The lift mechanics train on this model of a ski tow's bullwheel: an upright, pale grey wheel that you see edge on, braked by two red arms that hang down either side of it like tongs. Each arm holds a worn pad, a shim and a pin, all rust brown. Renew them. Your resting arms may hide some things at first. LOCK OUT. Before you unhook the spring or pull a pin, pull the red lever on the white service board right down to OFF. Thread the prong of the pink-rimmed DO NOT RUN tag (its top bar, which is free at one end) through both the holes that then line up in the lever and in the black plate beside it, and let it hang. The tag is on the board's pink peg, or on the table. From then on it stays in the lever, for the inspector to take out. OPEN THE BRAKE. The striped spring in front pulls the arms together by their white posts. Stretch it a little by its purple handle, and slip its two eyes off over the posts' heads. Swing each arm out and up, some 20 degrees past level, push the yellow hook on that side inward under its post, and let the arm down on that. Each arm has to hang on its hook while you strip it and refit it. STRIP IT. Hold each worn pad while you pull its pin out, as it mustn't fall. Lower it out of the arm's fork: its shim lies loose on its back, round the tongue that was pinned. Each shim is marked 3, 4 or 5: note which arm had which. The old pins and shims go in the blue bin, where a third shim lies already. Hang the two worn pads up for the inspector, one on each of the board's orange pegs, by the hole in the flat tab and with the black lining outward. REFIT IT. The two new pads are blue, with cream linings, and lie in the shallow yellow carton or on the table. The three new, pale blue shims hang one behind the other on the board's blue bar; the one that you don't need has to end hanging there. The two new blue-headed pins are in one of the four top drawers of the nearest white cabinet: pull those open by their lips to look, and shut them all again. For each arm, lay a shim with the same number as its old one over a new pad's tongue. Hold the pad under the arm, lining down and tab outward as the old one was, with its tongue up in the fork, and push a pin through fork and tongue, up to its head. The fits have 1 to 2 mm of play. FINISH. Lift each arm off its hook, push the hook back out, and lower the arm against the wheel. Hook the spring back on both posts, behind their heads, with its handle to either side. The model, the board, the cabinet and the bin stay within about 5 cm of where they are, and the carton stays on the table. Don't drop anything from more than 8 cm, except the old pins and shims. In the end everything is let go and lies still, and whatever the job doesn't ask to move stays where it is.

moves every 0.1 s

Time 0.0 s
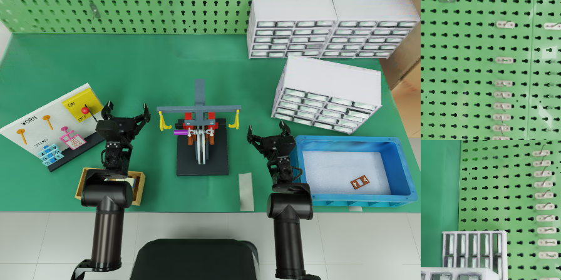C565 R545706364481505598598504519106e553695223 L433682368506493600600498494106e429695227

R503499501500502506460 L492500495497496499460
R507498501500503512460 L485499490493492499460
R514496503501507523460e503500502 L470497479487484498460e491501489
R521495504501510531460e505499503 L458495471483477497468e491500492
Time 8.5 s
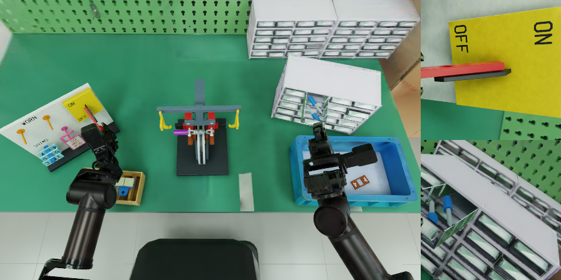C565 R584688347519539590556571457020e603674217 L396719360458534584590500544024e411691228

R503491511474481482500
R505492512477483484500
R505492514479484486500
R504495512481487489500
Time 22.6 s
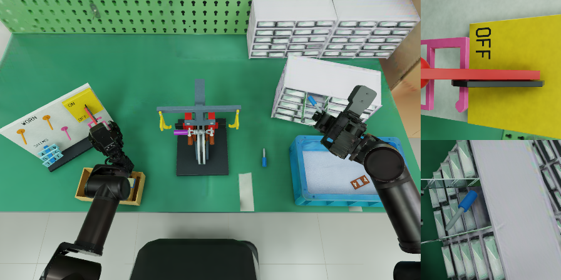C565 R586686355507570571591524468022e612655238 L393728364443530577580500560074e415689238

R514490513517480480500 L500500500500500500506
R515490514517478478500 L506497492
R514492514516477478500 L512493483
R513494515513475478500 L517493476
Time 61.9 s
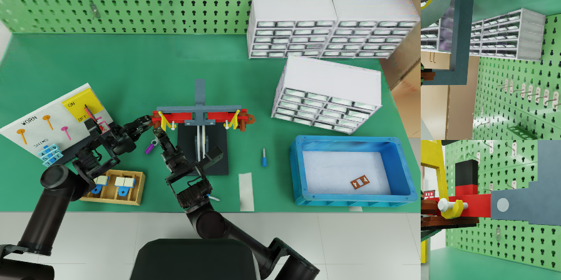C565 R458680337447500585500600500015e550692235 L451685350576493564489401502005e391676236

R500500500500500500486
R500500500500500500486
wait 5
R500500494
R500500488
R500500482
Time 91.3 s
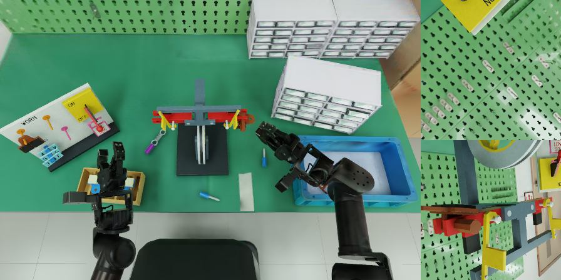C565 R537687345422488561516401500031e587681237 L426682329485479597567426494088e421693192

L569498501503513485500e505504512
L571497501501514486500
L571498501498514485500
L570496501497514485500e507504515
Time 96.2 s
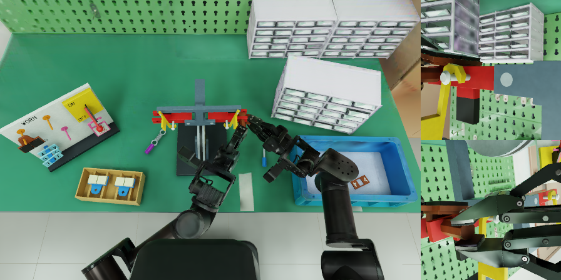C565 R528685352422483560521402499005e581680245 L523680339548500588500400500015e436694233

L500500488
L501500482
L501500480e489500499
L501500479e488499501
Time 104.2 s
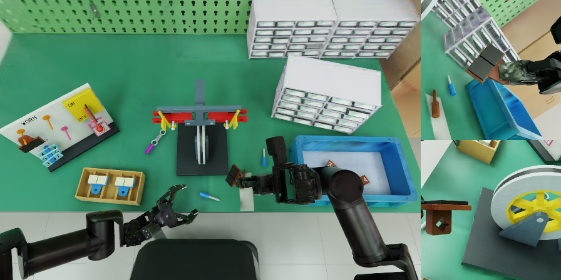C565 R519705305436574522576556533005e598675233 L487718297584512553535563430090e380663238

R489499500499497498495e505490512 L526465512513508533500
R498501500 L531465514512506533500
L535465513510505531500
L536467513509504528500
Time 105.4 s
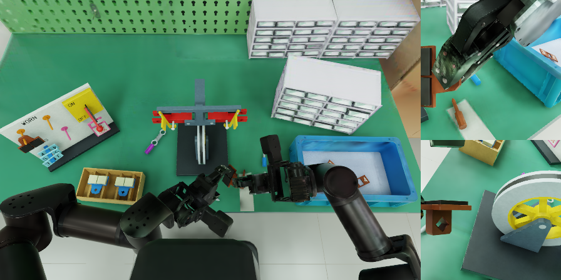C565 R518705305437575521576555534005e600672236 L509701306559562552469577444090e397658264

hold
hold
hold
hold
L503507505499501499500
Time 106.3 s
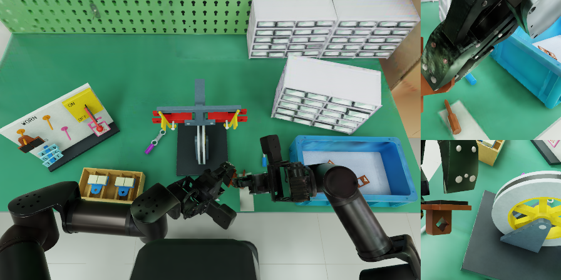C565 R518705305437575521576555534005e600672236 L514708311562561549469577444090e400660265

L507509507
L504505502
L502502500
hold
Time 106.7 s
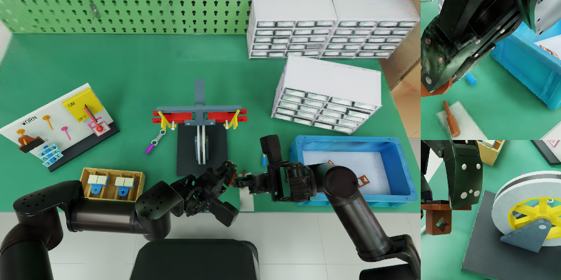C565 R518705305437575521576555534005e600672236 L515710313562561549469577444090e402661265

hold
L500501499500500500460
L500501499500500500460
L500500500500500500460
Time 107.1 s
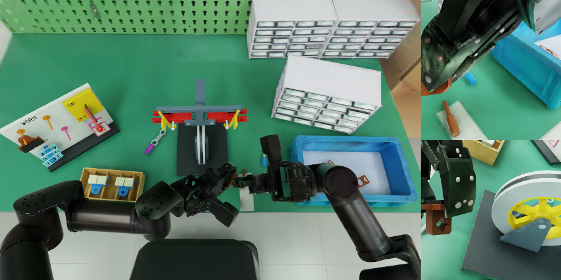C565 R518705305437575521576555534005e600672236 L515710313562561549469577444070e402661265

L501500500500500500460
L500500500500500500460
L500500500500500500460
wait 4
R500500500500500500525
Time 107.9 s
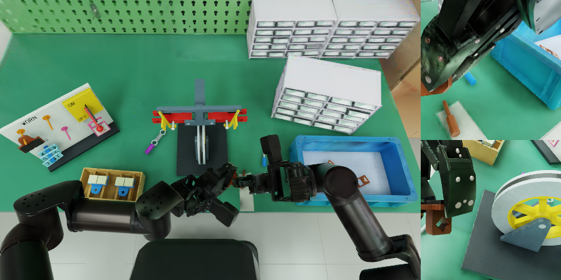C565 R518705305437575521576555534007e600671236 L515710313562561549469577444070e402661265

R500500500500500500525
R500500500500500500520
R500500500500500500506
hold
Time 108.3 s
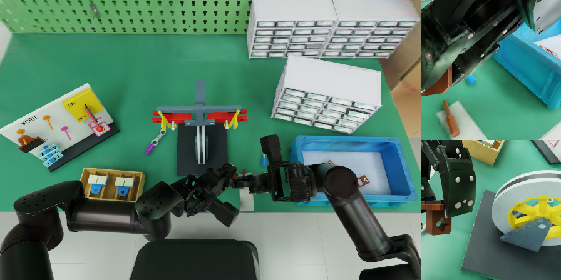C565 R518705305437575521576555534029e600671236 L515710313562561549469577444070e402661265

hold
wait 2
R507491497
R514483495
R522485498502502499500
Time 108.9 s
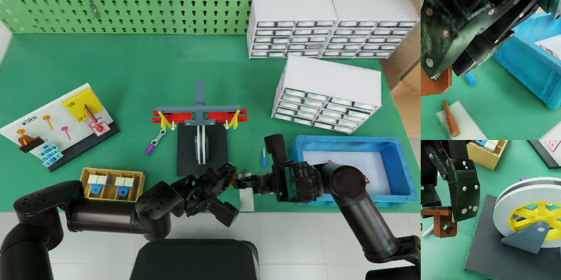C565 R520702304436574520576556534029e602669235 L515710313562561549469577444070e402661265

R524490498502503498500
R520513501504505498500
R517534507507507497500
R508549505508515492500 L492498501500495496490
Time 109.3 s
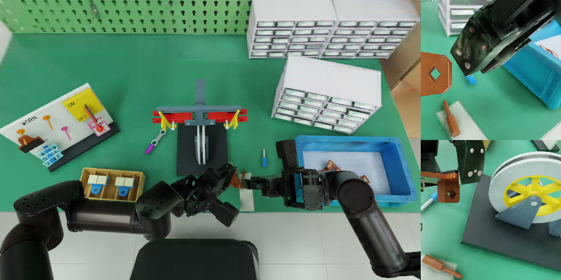C565 R528706306441575530580550533029e605670228 L515710313562561549469577444070e402661265

R504553505511523487500e482528456 L484497503500489492490
R495545497510525484500e471531459 L468496504500479485490
R490537492508526482500 L456493505501472479490
R484526493507524484500 L447496504501469477490
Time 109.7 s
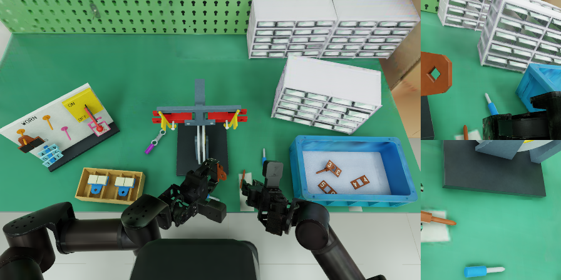C565 R531725309485577562598519501029e591684212 L501705317555543572509582444070e395670250

R483521492506522486500 L445496505500469477490
R485515495505519488500 L440497506500469477490
R486515494503515490500 L437496508501469477490
R491511497502510493500 L433498508500469478490
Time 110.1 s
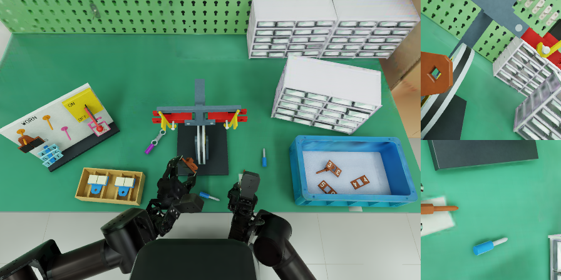C565 R527730308515572568597502476029e575693207 L476702320529526592559571461070e390679227

R494508497501506496500 L431497508500470479490
R499504499501503498500 L431496509501472480490
R499502499 L430497509502473481490e510510455
L429500510501474483490e513509461
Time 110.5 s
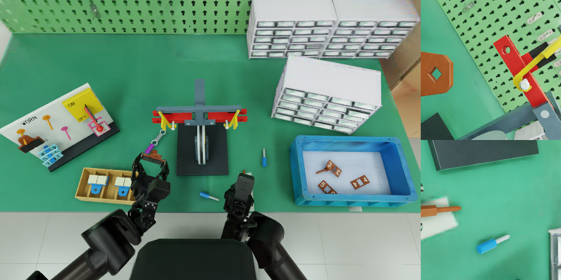C565 R526731308519571568596501472029e571694207 L449700324498520598586550492070e392683209

L428502509500476483490
L428498510501478485490
L428498509502478486490
L429498510502479486490
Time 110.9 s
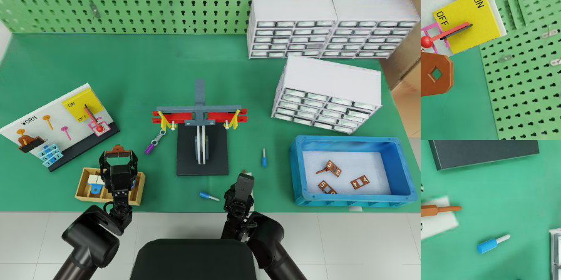C565 R526731308519571568596500472029e571694207 L421700328472522594594528521070e398686201

L429499510501480486490
L428497510502479487490
L429496510502479487490e522513510
L434495512502481487490e520512518
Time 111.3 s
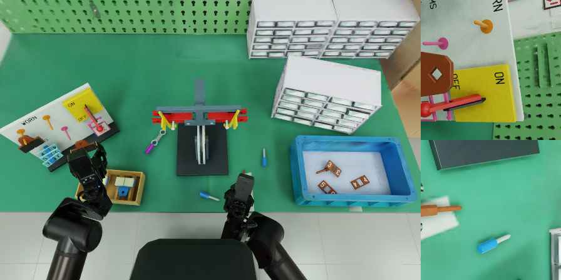C565 R526731308520571568596500472029e571694207 L393700332452529583588510547070e404689203

L437495513502483488490
L451496517502488493490
L464498521502493496490
L480500518501497498490
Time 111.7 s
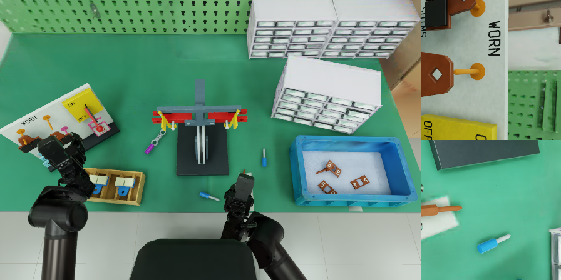C565 R526731308520571568596500472029e571694207 L376700338444532576581501559070e407691211

L487499513
L495499507
L499498503
L500499502
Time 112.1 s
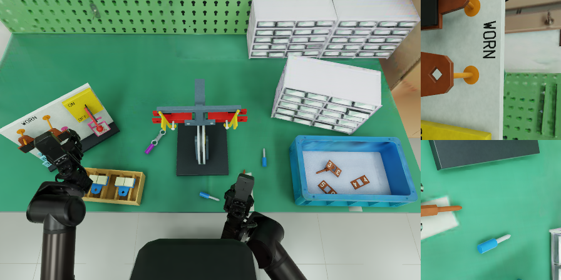C565 R526731308520571568596500472029e571694207 L373700340443532575580500560070e406691214

hold
hold
L500498501
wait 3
L499501503
L498502505500502500490
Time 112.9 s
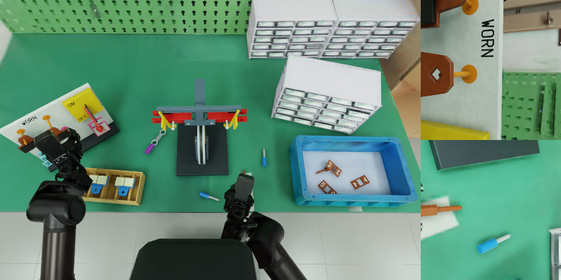C565 R526731308520571568596500472029e571694207 L373700342444532576580500560070e406691215

L497503506
L496503505
L498502504
L497501504
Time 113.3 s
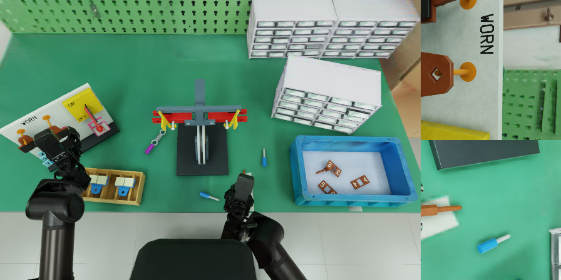C565 R526731308520571568596500472029e571694207 L371701344444532577581500559070e405690217

L496501505
L495500506
L496500506
L496500506
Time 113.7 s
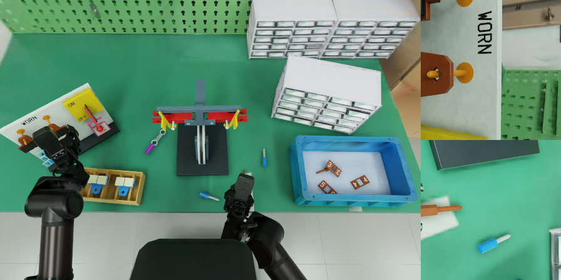C565 R526731308520571568596500472029e571694207 L370701345444532576581500559070e405690218

L496500506
L496500507
L496500506
L496500506
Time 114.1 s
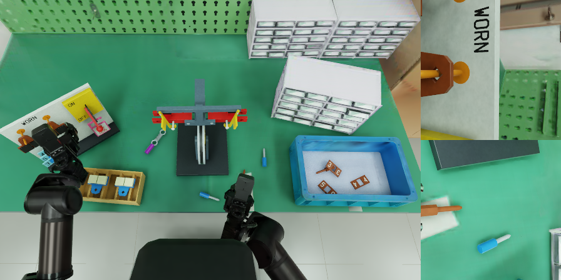C565 R526731308520571568596500472029e571694207 L368702348444532576581500559070e404689221

L496500506
L496500506
L498499503
hold
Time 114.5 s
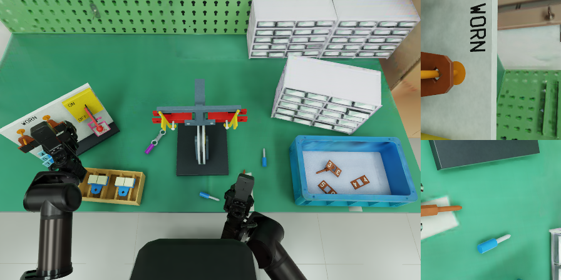C565 R526731308520571568596500472029e571694207 L367702349444532576581500559070e404689222

hold
hold
R502506504500498500500 L500499501501501500518
R504512508500496500500 L500499501501501500518
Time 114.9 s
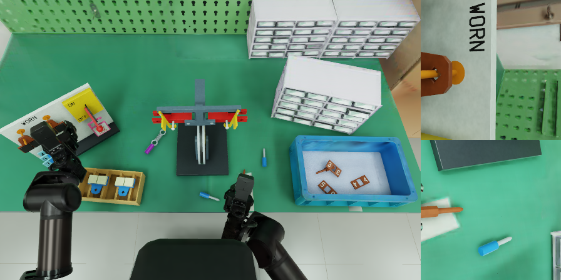C565 R526733309518571568597501474029e572693207 L367702350445532577581500558077e404689222

R509520514500494499500 L500499500500500500516
R510525519500493499500 L500502499499500500505
R510522517500496499500 L506498492
R506517513 L512494484
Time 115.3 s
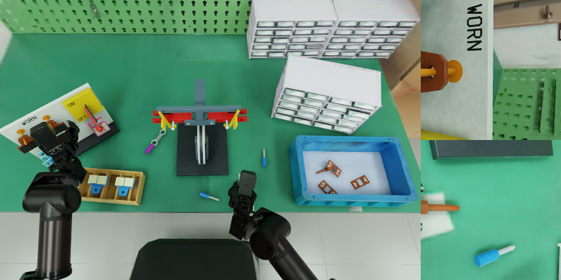C565 R529742314513571569598500481029e575693211 L367701349445532577581500558087e404689222

R502511509 L515493477
R500507506 L517494475
R499502504 L512496481
R498500502 L508499488
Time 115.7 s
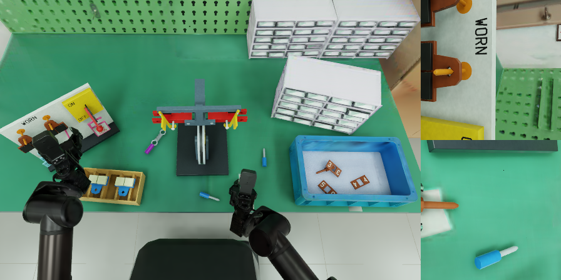C565 R530745316514571569598499481029e574693212 L374697340445532577581500558087e405690214

R498499501 L503500494
R498499501 L501502497
L500502498
L500502498
L500502499
L500503499
L500502499
hold
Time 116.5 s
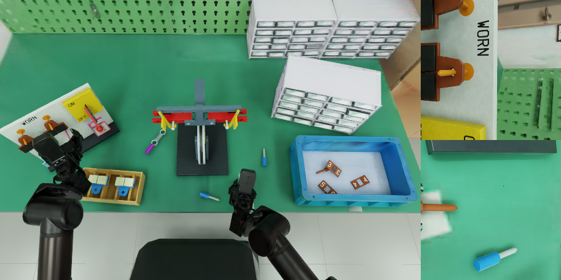C565 R529745317513571569598500481029e574693212 L374697339445532577581500558087e405690213

hold
hold
R500500500500500500470
R500500500500500500470
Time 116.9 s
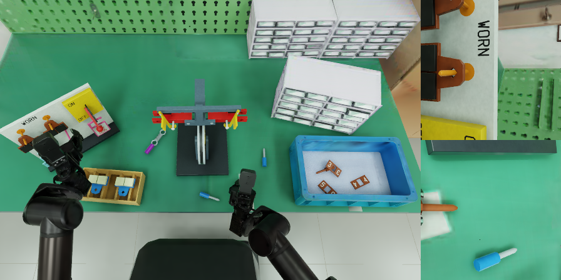C565 R529745317513571569598500481018e574693212 L374697339445532577581500558087e405690213

R500500500500500500482
R500500500500500500486
R500500500500500500486
R500500500500500500486
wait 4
R500490500
R500480500
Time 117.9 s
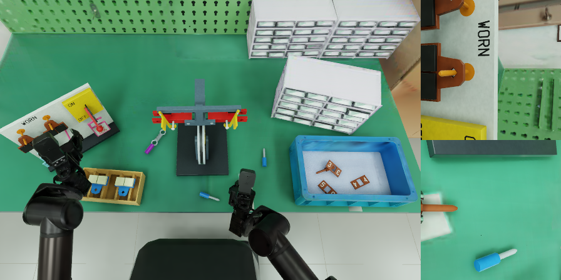C565 R528743316513571569598500482014e575693212 L374697339445532577581500558087e405690213

R507470502502502501490
R514468502503504502490
R531468500504508505490
R544468499506511508490
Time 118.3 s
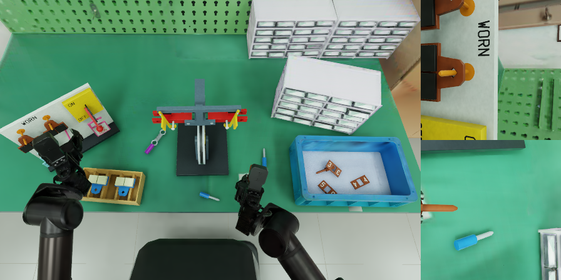C565 R533732317513569571597505476014e578692210 L374697339445532577581500558087e405690213

R555468499508514509490
R556468498508515510490
R560470498508517509490
R561472500509519509490
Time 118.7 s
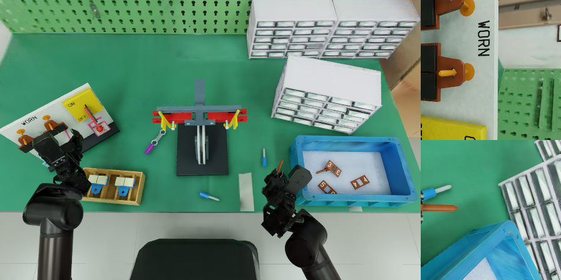C565 R559717317521562576586525455014e584688199 L374697339445532577581500558087e405690213

R563480502509522508490e490502480
R565487504509525507490e479507488
R561498507508527506490
R556506509507527505490
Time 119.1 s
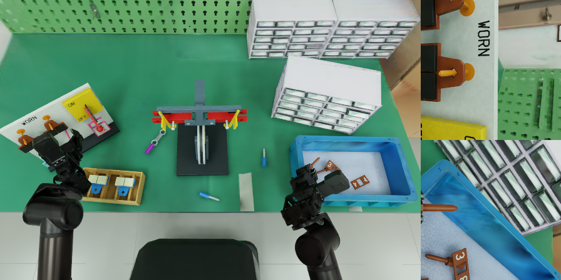C565 R584712320543555572562540433014e577690196 L374697339445532577581500558087e405690213

R543510509505523503490
R534510508504519502490
R522508506502513502490e499502517
R514505504501508501490e509499513
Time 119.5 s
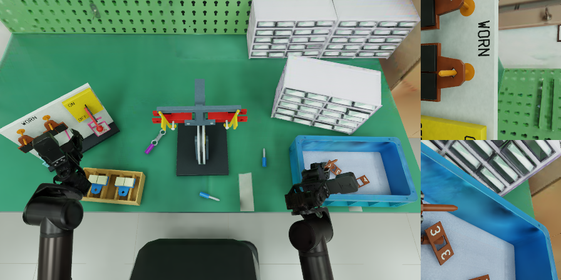C565 R596716322557553563543545422014e571693202 L374697339445532577581500558087e405690213

R506501503
R501501500
R501501499
hold
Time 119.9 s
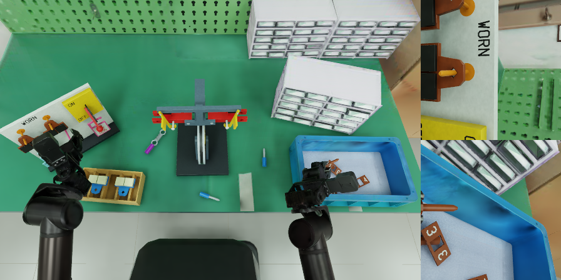C565 R597716323558553562542546422014e573693203 L374697339445532577581500558087e405690211

R501501500500501500526 L504499495504505498492
R501500500500501500526 L508499491507510495492
R500500500500500500521 L514501478509519491495
R500500500500500500506e512496501 L520501468511526488500
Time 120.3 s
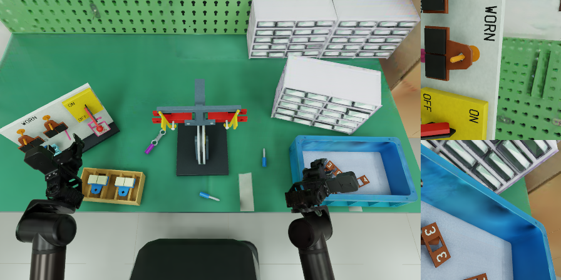C565 R597716323559553562541546421038e573693204 L380696336463528588590487542080e403689202

R496494496e514495499 L519513458500528489500
R493487492 L521523456490530492500
R492486492 L516525463480524499500
R494489494 L513532468471519505500
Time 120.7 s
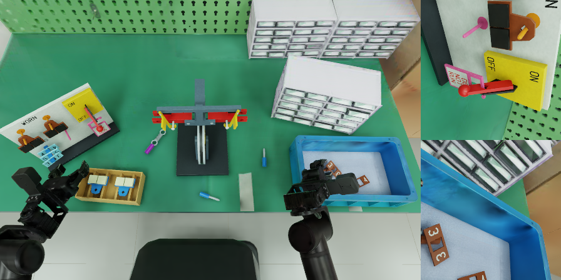C565 R595712321559553561541546421039e576692202 L390708318507547588597477505080e390676187

R496495497 L512527477469516509500
R498498499 L508527482468512511500
L506523490472509511500
L504519495476507511500
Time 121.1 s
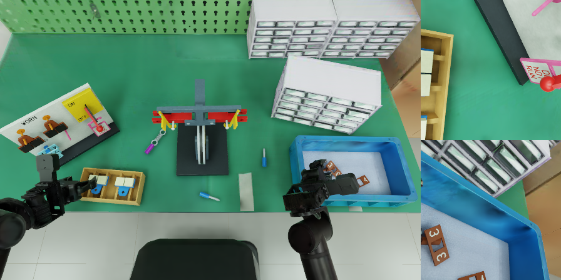C565 R594711320559552562542546421039e576692202 L393719310510580560599489497080e377666200

L504516497480506510500
L503513500483505508500
L502508501488503505500
L501503503494502503500e491482520
